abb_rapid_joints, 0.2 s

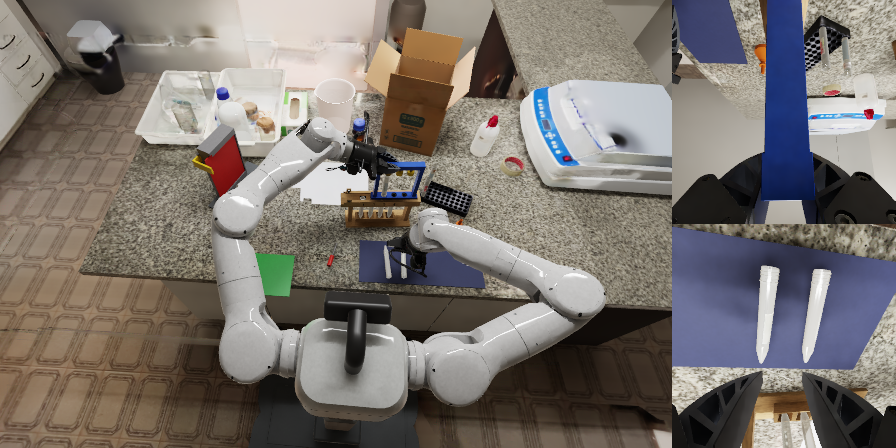R joints 31 -30 -31 -123 -20 -32 58, 403 -153 90, 32 14 -94, -15 98 10, 34. L joints -20 -70 21 -56 87 -14 53, 558 -105 287, 9 -90 -42, 99 10 0, 20. Camera -166 30 1079, 54 3 -84, 8 -100 1
T_ROB_R: MoveAbsJ [31.2,-30.0,-31.5,-123.2,-19.7,-31.6,58.3], vmax, fine, tool0;
T_ROB_R: g_MoveTo 34.0;
T_ROB_L: MoveAbsJ [-20.2,-70.5,20.8,-56.5,86.6,-14.1,53.3], vmax, fine, tool0;
T_ROB_L: g_MoveTo 20.1;

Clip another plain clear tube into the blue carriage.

T_ROB_R: MoveAbsJ [29.5,-34.1,-30.5,-118.6,-9.4,-33.6,64.6], vmax, fine, tool0;
T_ROB_R: g_MoveTo 34.1;
T_ROB_L: g_MoveTo 0.0;
